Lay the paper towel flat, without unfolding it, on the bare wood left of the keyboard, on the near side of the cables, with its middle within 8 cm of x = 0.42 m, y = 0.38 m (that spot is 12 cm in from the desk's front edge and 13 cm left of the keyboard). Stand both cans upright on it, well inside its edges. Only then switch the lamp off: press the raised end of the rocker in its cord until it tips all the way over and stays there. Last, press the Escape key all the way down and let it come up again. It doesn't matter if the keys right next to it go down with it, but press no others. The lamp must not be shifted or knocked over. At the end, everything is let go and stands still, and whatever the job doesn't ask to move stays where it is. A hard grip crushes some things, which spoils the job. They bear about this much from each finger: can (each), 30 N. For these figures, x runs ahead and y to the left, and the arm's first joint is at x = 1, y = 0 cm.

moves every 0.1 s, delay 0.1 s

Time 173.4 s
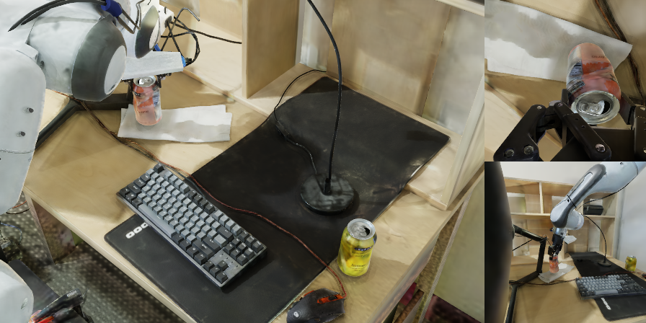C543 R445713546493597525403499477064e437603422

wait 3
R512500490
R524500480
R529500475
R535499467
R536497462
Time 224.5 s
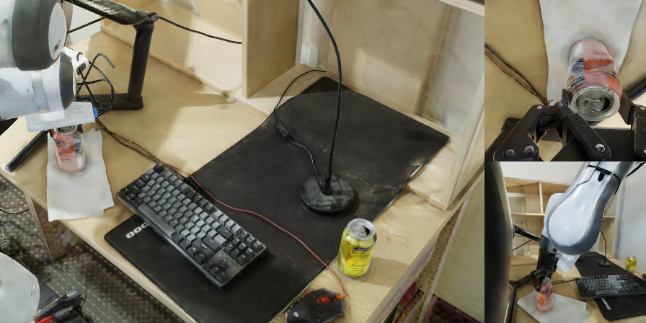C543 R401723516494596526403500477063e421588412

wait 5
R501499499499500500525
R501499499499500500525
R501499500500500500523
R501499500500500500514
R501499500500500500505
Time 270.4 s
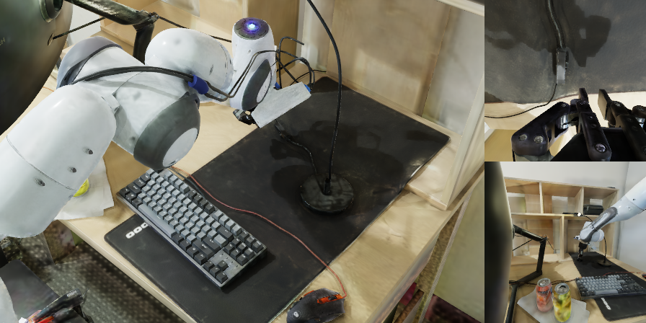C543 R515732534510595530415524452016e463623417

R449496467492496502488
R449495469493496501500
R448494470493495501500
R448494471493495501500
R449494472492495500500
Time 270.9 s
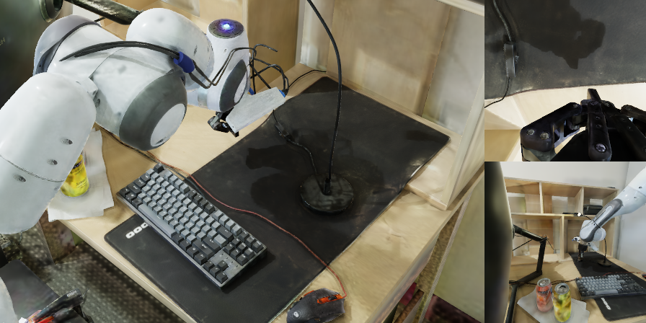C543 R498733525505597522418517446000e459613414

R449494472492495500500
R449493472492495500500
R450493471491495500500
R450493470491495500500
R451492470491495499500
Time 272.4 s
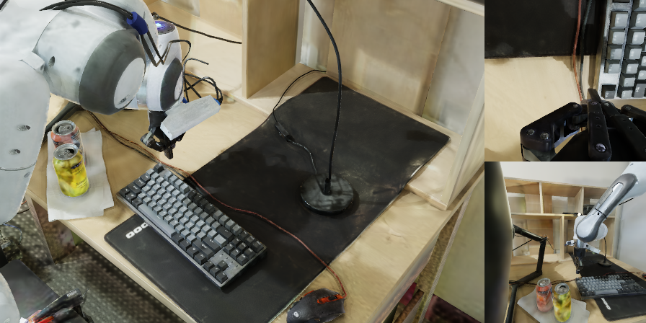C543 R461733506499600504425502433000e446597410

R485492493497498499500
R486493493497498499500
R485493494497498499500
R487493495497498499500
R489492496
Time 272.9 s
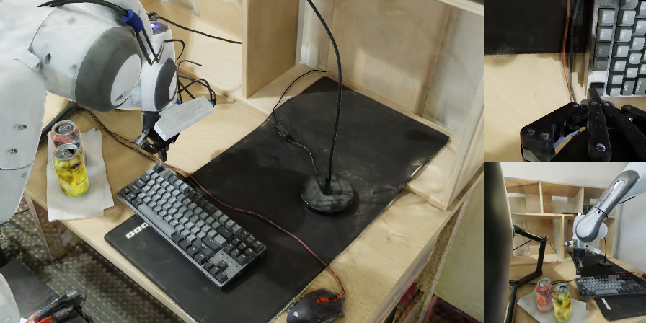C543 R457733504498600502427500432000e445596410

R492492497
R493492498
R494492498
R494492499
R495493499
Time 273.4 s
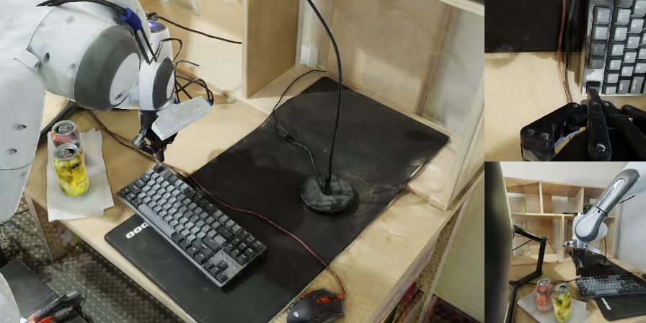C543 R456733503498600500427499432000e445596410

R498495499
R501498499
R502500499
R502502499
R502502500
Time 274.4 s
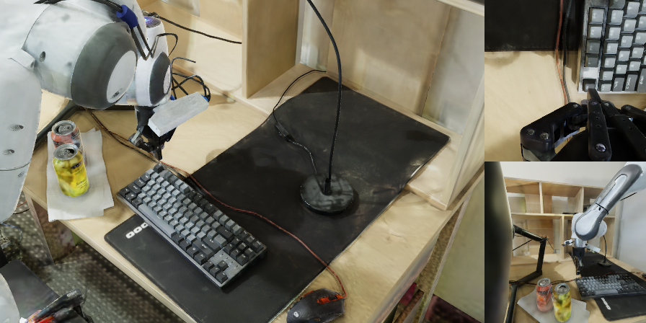C543 R455731503500600499427499431000e444595409

R499501501
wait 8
R500504501
R500507501
R501508501
R502510502
R503510503
R504510504
R504510505
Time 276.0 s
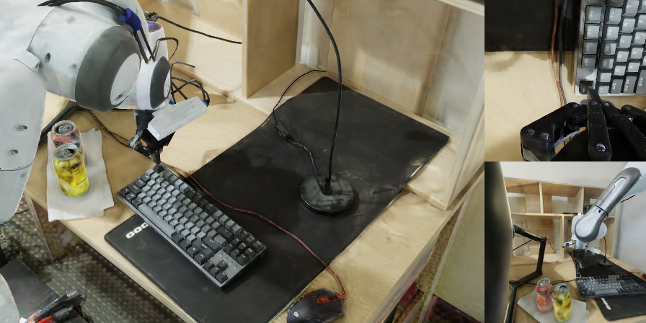C543 R454734502499600498428498431000e445596410

R505511505
R506510505
R506511505
R506511506
R506510506
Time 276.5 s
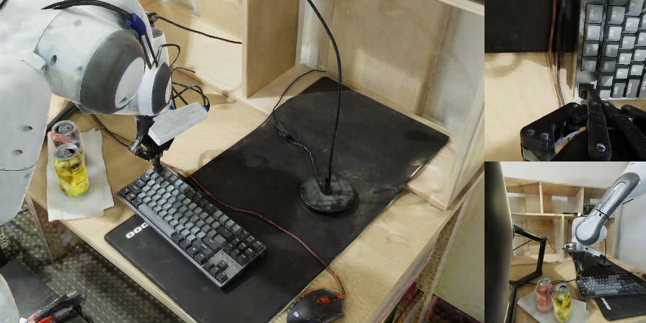C543 R454737501498600498428497431000e446598411

R506508506
R506506506
R506506506
R506506506
R505506506
R504506505
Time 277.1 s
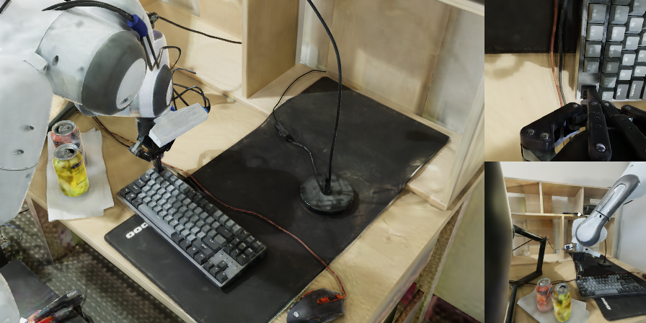C543 R454737502499600499428498431000e446598411

R503506504
R503506503
R503506503
R503487503501500499540
R503468503501500499540
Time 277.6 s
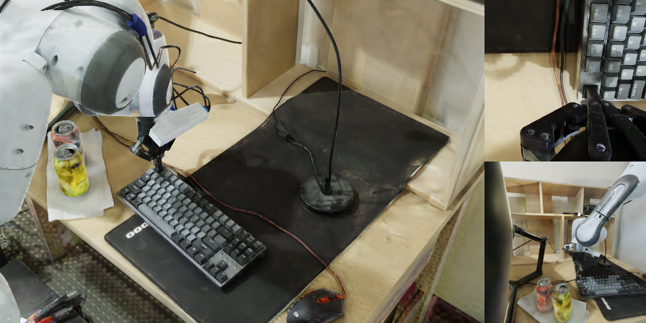C543 R455737502499600499427499431001e446598411

R503455502501500499540
R501445499500500500540
R498441494498500500540
R496441491497499501540
R495456490497499501540
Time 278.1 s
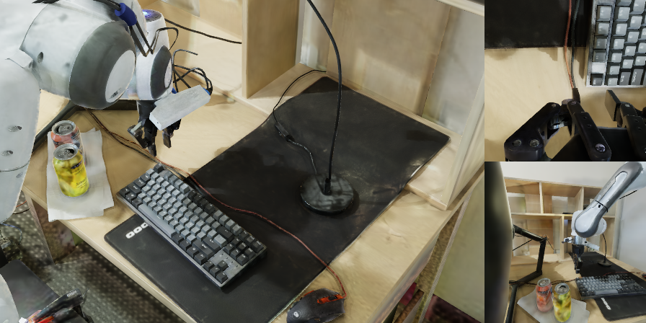C543 R457726506501600502426502432043e443594408

R495471489498498502540
R494483489498498502532
R494491488497498503522
R493492487497498503513
R493492488497499503500
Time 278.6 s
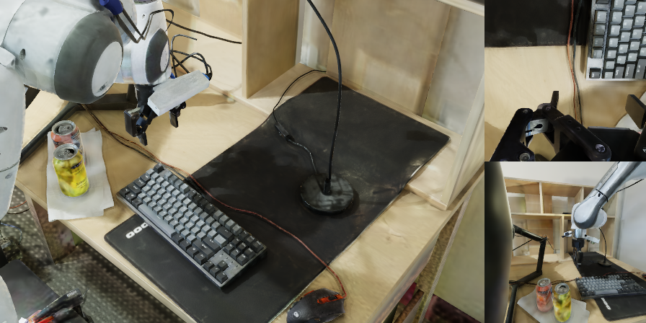C543 R457719506502600502426502432086e441590405

R494492491
R497492493
R498494495
R499497497
hold
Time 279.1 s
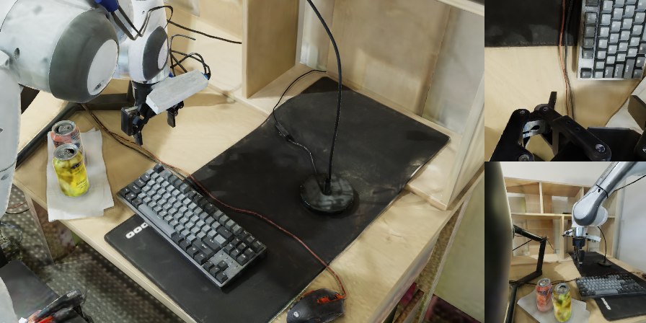C543 R455716503499600500427499432088e440589403

hold
R501502501
R501501502
R501501502
R501501502
R500501503
R500501503
R500501503
R500501503
R500501503
R500501503
R500501503
R500501503
R500501503
R500501503
R500501502
R500501502
R500501502
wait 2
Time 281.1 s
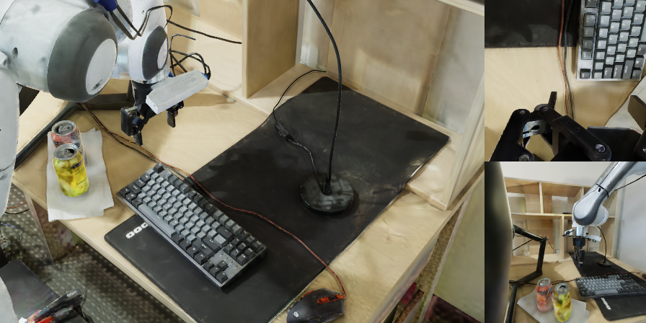C543 R456716503499600500427499432088e439588403

hold
hold
hold
hold
hold
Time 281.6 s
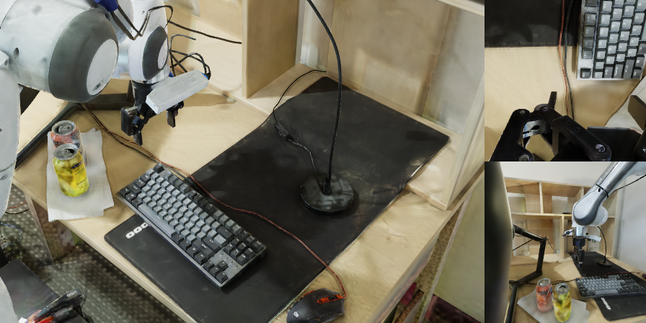C543 R455716503499600500427499432088e440589403

done
